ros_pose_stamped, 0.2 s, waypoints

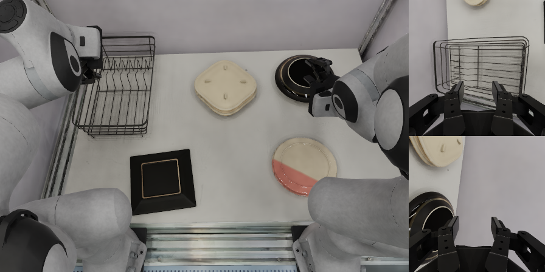R 485 -293 218, 88 29 -37, 35 10 93, 48. L 423 323 336, 44 -7 -89, -90 -1 -44, 42. Camera -154 5 973, 48 3 -87, -1 -100 -4
right_pose: {position: {x: 0.4845, y: -0.2931, z: 0.2182}, orientation: {x: 0.492, y: 0.665, z: 0.457, w: 0.327}}
right_gripper: {position: 0.0482}
left_pose: {position: {x: 0.4232, y: 0.3227, z: 0.3359}, orientation: {x: -0.685, y: 0.691, z: -0.186, w: 0.137}}
left_gripper: {position: 0.0420}

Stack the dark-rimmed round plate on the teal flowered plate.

right_pose: {position: {x: 0.4715, y: -0.2932, z: 0.2186}, orientation: {x: 0.491, y: 0.674, z: 0.450, w: 0.320}}
right_gripper: {position: 0.0483}
left_pose: {position: {x: 0.4231, y: 0.3227, z: 0.3359}, orientation: {x: -0.685, y: 0.691, z: -0.186, w: 0.137}}
left_gripper: {position: 0.0417}
